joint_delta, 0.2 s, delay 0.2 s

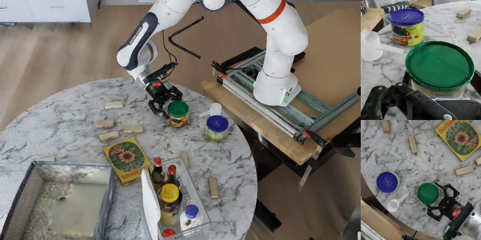R joints -37 45 -6 -106 40 89 17, 403 -148 42, -10 91 -39, 99 11 -1, 89. Camera 984 607 1018, -42 -54 -73, -78 62 0

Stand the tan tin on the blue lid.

R506475503465504530497500
